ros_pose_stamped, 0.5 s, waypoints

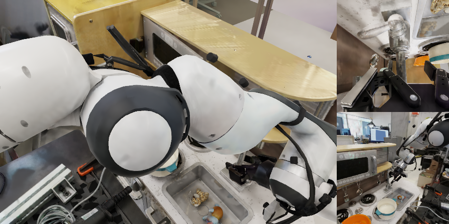R 667 -68 104, 7 84 -54, -99 12 7, 64. Camera 211 -333 777, 43 58 -69, 81 -59 0
pose: {position: {x: 0.6671, y: -0.0675, z: 0.1043}, orientation: {x: -0.569, y: 0.669, z: 0.337, w: 0.338}}
gripper: {position: 0.0642}

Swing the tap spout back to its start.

pose: {position: {x: 0.6767, y: -0.0656, z: 0.1017}, orientation: {x: -0.579, y: 0.666, z: 0.311, w: 0.353}}
gripper: {position: 0.0246}
